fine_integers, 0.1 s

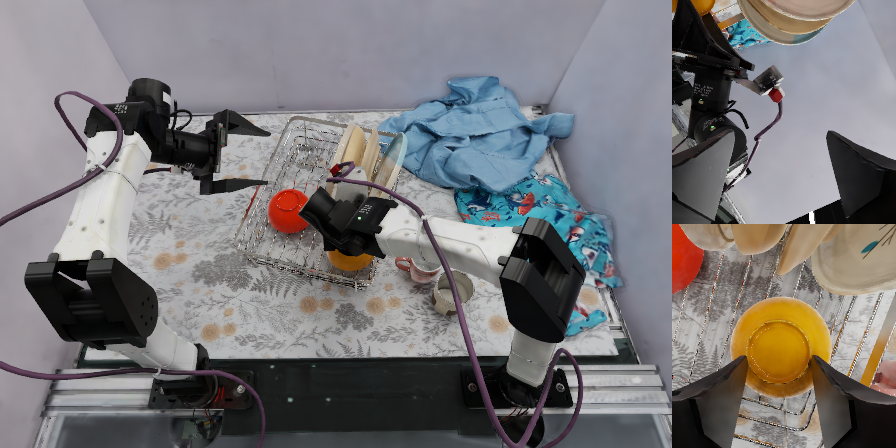R 290 9 110, 67 0 -74, 4 -100 3, 53. L 333 167 307, 28 -76 -59, 87 -6 48, 80. Camera -128 22 849, 52 2 -86, 0 -100 -2
28978,913,10988,29164,752,11237,5342,33341,16697,30731,17849,13247,-3205,7995

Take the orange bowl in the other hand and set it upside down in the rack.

30090,1259,10575,29500,572,11342,3674,33328,16677,30754,17849,13247,-3205,7998
